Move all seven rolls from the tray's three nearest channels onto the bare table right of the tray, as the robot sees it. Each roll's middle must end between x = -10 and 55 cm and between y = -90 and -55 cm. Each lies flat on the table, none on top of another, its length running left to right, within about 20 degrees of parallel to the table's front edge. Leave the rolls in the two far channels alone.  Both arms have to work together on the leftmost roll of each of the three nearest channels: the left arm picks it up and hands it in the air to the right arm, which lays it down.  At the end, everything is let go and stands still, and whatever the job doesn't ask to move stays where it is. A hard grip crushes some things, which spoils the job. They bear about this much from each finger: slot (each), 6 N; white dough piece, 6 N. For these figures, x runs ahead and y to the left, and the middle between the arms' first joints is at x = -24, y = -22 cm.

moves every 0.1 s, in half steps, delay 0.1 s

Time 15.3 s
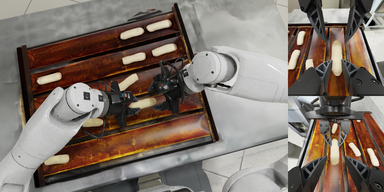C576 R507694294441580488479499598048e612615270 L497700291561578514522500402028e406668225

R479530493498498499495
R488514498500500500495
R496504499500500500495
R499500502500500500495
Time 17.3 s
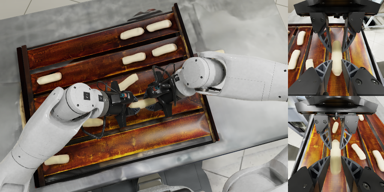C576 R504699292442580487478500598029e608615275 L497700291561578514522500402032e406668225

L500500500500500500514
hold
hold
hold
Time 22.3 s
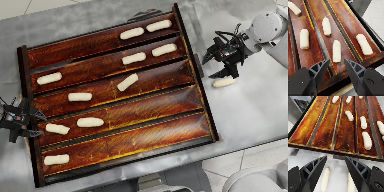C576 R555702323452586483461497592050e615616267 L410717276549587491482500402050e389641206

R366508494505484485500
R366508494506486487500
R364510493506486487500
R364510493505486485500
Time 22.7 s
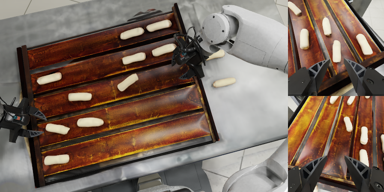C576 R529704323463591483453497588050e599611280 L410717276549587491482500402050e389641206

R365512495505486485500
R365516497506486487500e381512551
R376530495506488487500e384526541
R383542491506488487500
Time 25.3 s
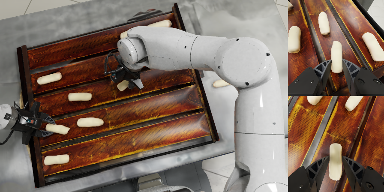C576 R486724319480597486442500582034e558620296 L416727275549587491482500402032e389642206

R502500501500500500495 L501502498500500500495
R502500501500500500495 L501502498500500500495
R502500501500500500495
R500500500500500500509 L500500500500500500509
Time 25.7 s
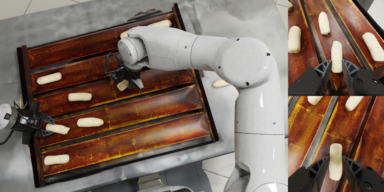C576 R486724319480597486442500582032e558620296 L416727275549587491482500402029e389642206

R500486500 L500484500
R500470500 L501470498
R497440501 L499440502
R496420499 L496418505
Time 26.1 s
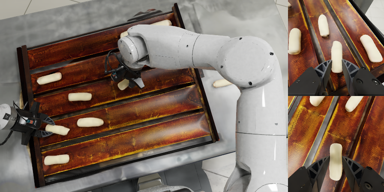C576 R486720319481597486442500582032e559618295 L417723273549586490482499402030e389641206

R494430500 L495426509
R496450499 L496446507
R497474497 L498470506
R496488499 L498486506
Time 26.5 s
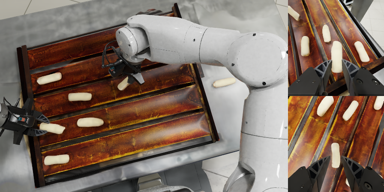C576 R486708319480597486442500582031e561612294 L416712274549587490482499402030e388638204

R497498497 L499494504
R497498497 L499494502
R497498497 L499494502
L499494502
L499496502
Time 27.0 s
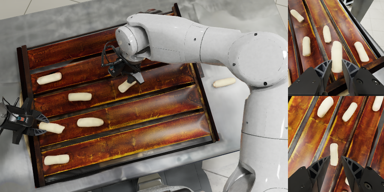C576 R486708319480597486442500582031e561611294 L416711274549587491482500402030e388638203

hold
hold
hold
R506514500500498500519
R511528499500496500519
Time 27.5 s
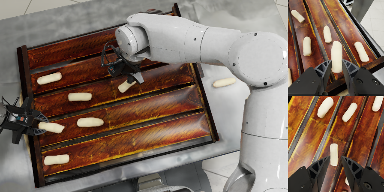C576 R486708319480597486442500582035e561612294 L416711274549587491482500402030e388638203

R515536498501494498512
R517536499
R510522501
R506510502
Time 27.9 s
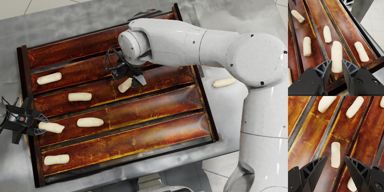C576 R488714318481597485440500580049e561614295 L416711274549587491482500402030e388638203

hold
hold
R497516501
R496528501
R494536498500500500495
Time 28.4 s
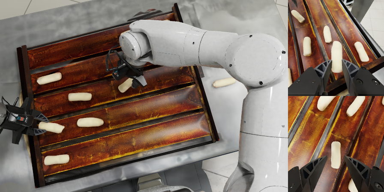C576 R488716318481597485440500580049e561615295 L416711274549587491482500402030e388638203

R494536498500502500495
R494534498500502500495
R494528498500500500495
R498516499500500500495
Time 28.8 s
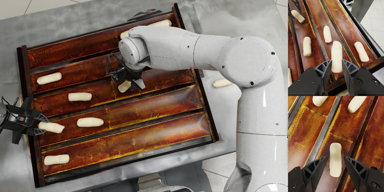C576 R487722317480597485441500581044e559619296 L416711274549587491482500402030e388638203

R500506500501500498495
R501500503503500499495
R501500503502500501495
R501500503500500500495
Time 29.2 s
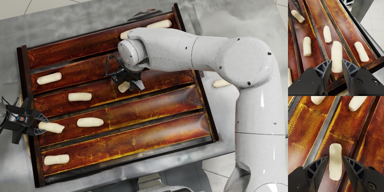C576 R486724317481597485441500580038e558620296 L416711274549587491482500402030e388638203

R501500503500500500495
R500500500500500500495
R500502500500500500495
R500500500500500500495
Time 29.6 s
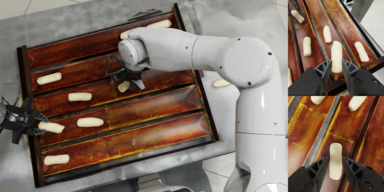C576 R487724317481597485441500581032e559620296 L416711274549587491482500402030e388638203

R500500500500500500495
R500500500500500500495
R500484500500500500509
R500468500
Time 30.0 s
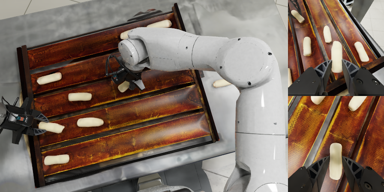C576 R487723317481597485441500580031e559619296 L416711274549587491482500402030e388638203

R500440500
R498422499
R497430501
R497450501
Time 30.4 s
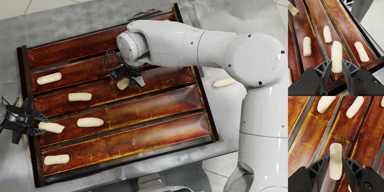C576 R487712317481597486441500580032e561614295 L416711274549587491482500402030e388638203

R501476498
R498488499
R499496497
hold
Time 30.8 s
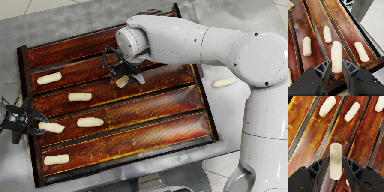C576 R487708318481597486441500580032e562611294 L416711274549587491482500402030e388638203

hold
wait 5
R520496504500502500500 L517492505500498500500
R539492508499504502500 L533486508501494498500
R579486516499510502500 L569476515502490494500
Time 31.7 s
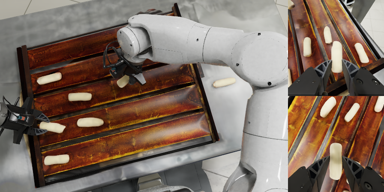C576 R488707318480597485441500581032e565610293 L418710275549587491483500401030e388637203

R606482523499512502500 L591470518500486494500
R624482526499514502500 L612468523502486494500
R630484526499516504500 L622468526502486494500
R635486525499516504500 L629474524502486492500
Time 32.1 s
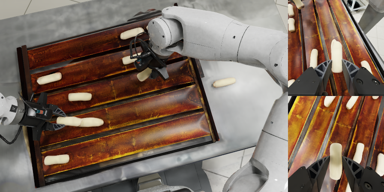C576 R509703322477596487448500586032e581608289 L437704279553585497496500400030e388638204

R636488528499516504500 L628480526502486492500
R633494525497516503500 L629488524500486492500
R634498527497518503500 L633494523500486492500
R635500530499518502500e572530449 L634498521500486492500
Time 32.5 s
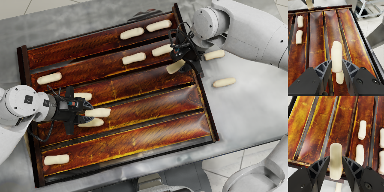C576 R536701327473596488458500591032e600609280 L462700285557582506509500400030e390642211

R635500530499518502500e566532451 L634500519500488492500
R631508529498518506500 L628500519500488492500e539566556
R633514529499518504500 L622500517500488492500e546572554
R619550523499516502500 L595500511500492492500
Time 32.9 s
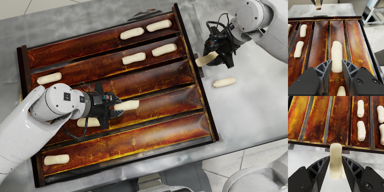C576 R562701333470595490468500595032e611614272 L486700290559580513521500402030e395651221

R601582519499512502500 L568500503500496494500
R567612508498508499500 L533500502
R536622505499506497500 L515500498
R511600497 L504500501
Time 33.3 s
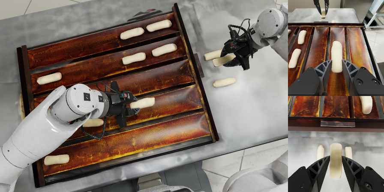C576 R579718337467594493475499597032e612620272 L497700291561578515524500403030e400658227

R508574496 Le494486505
R503550499 Le492484504
R501538498
R500520500500500500519
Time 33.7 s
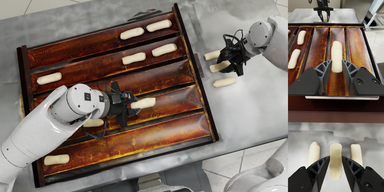C576 R580732336468594492476500597032e608625276 L497700291561578515524500403030e400656228

R500508500500498500519
R499502502500500500512
hold
hold
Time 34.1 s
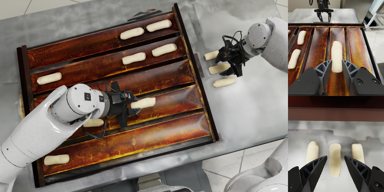C576 R580733337468594492476500597049e607626277 L498700291561578515524500403030e400656228

hold
hold
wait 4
R500480500
R500458500
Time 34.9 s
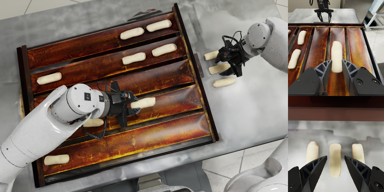C576 R580733336468594492476500597050e608626277 L497700291561578515524500403030e400656228

R500418500499498504500
R501390498498500508500
R497370503501502511500
R494364500501500511500
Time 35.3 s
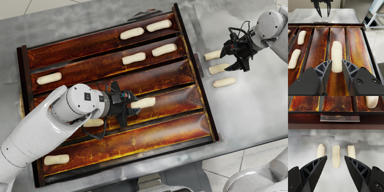C576 R580716336466593490475501597050e612621272 L497700291561578515524500403030e400656228

R469372486500500513500
R446382473500500515500
R415418450498500514500
R396448438498500514500
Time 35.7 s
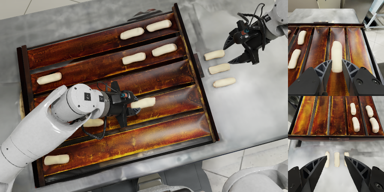C576 R573692332458590490477500597050e617617264 L497700291561578515524500403030e400656228

R385480426498496512500
R382492427498498512500
R382498423496498511500
R384498424497498510500
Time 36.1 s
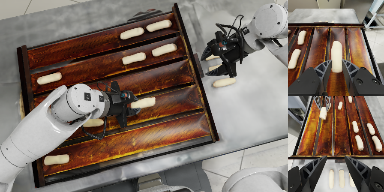C576 R550687319451586488477500597050e620618260 L497700291561578515524500403030e400656228

R384498424497496510500
R384500422497496510500
R390500424498496508500
R396500425498496508500
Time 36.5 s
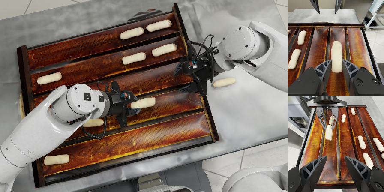C576 R526687305445582487478500598050e619617262 L497700291561578515524500403030e400656228

R421500444498498506500
R448500459499498504500
R475500480
R492500491
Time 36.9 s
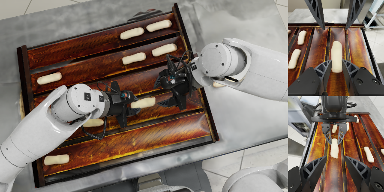C576 R512687295442580486477500597050e616615266 L497700291561578515524500403030e400656228

hold
hold
R490518497500498500500
R481536494500496500500
R474548490498496499495
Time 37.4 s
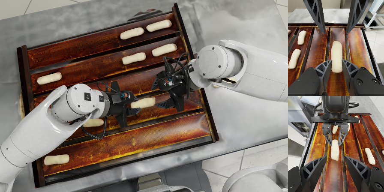C576 R510689295441580486476499597050e614615268 L497700291561578515524500403030e400656228

R468550488498498499495
R474542490498500499495
R480532492498500499495
R490516497500500500495
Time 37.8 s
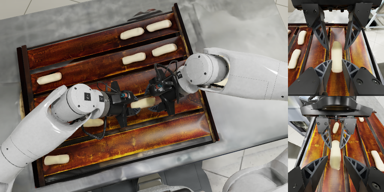C576 R505698293442580485475500597044e609615274 L497700291561578515524500403030e400656228

R497504497500500500495
R500500500500500500495
R500500500500500500495
R501498498500500500495
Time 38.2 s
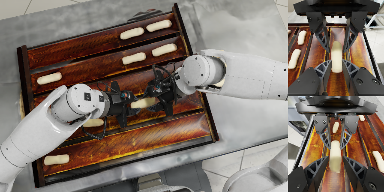C576 R504699293442580485476500597038e608615275 L497700291561578515524500403030e400656228

R501498498500500500495
R500500500500500500495
R500500500500500500495
R500500500500500500495
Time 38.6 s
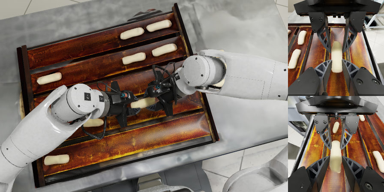C576 R504699293442580485475500597032e608615275 L497700291561578515524500403030e400656228

R500500500500500500495
R500500500500500500495
R500500500500500500509
hold
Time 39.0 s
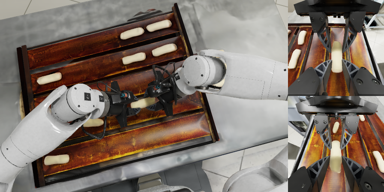C576 R504699293442580485475500597031e608615275 L497700291561578515524500403030e400656228

hold
hold
L500500500500500500520
L500500500500500500520
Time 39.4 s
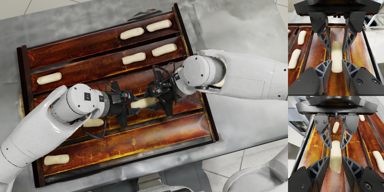C576 R504699293442580485475500597031e608615275 L497700291561578515524500403033e400656228

L500500500500500500513
hold
hold
hold
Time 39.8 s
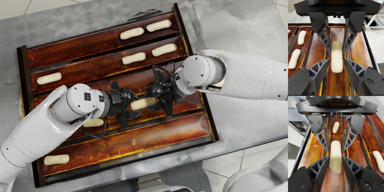C576 R504699293442580485475500597031e609616274 L497700291561578515524500403050e399655227

hold
R518500503 L485486495
R536500507 L471474491
R572500512499500504500 L435462482
R598502516 L407458469501500503500
R616504524498504506500 L382486455500500506500
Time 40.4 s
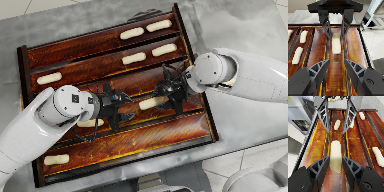C576 R514699294441579484474500596031e615618268 L489695288562578514523499403050e395650221

R620502525500504508500 L378514443500504508500
R626502527498506506500 L374534435497502510500
R626502525498506506500 L374536433497502510500
R626502527500504506500 L375536429495502509500
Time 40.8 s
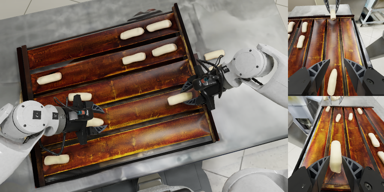C576 R539699298438577483474500597031e625627251 L466696277559580513519501402050e388637200

R626502527500504506500 L375536429495502509500
R627500529498506506500 L375536431497502510500
R628502527498506506500 L375536429495500509500
R626514527501504504500 L376536428496500507500
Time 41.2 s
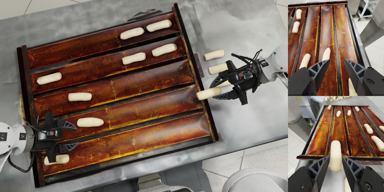C576 R564700302435574482475501597031e629634241 L442702264555583510515502401050e389624184

R622526526499504504500 L376536428496502507500
R603562518 L386546431495502509500e512452483
R584594514497502501500 L399554435495502509500e508464496
R551612504 L435556446494502506500
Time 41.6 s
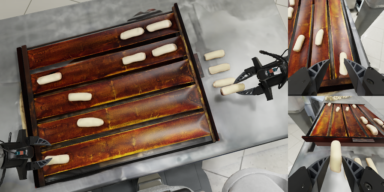C576 R586708307431571484476498597031e627632244 L419709251552585508512502401050e392615177

R530618497495502494500 L465550464494500505500
R513592492495500496500e468504568 L488528484
R509568490495498496500 L500512494
R502544501 L503504499
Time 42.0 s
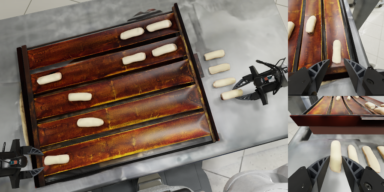C576 R591727307431571484477500597031e622629259 L412717245549587506512500401050e392614177

R500534500
R501518498500500500519
R501508498498500499519
R502502501500500500512
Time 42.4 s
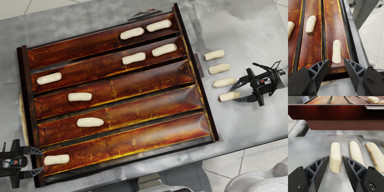C576 R591732307431571484477500597043e619631263 L412717245549587506512500401050e392614177

hold
hold
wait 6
R501480498
R500458500
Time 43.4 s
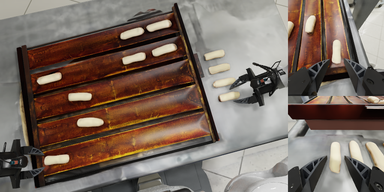C576 R591732307432571483476500597049e620630262 L412717245549587506512500401050e392614177

R495416503501502498500
R491386503501504496500
R455374509506506500500
R428380509507506498500
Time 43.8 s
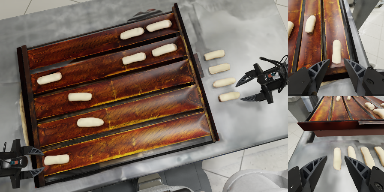C576 R591716306435574483478503598049e626630249 L412717245549587506512500401050e392614177

R391416506507504498500
R369452503506504495500
R361484494502502494500
R359496494504500495500
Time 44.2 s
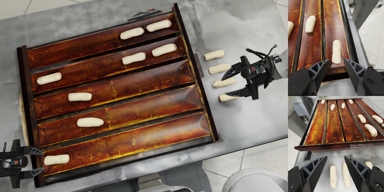C576 R570702308437577489485501599049e628633241 L412717245549587506512500401050e392614177

R359506489502500494500
R360508485499500496500
R362508486498500493500
R364510487499500491500
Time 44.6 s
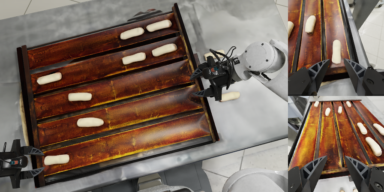C576 R541703308439579493488500599049e624626253 L412717245549587506512500401050e392614177

R362510486500498494500
R361510488500500494500e425480598
R361510488500500492500e413494596
R357506489500500494500
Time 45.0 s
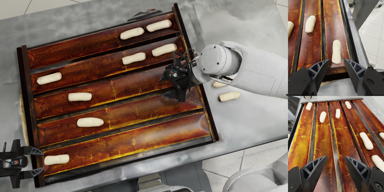C576 R514705307443582495492500600049e611619272 L412717245549587506512500401050e392614177

R358506491500500494500
R360508492500500494500
R358508491502502494500
R358506493502502494500
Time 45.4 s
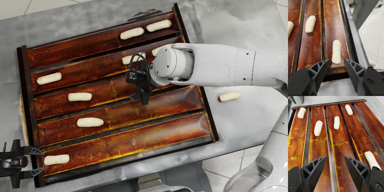C576 R486707307447585497494501600049e589620288 L412717245549587506512500401050e392614177

R358510491499502496500
R359512494499502496500
R368526492500502494500
R375536492502502494500
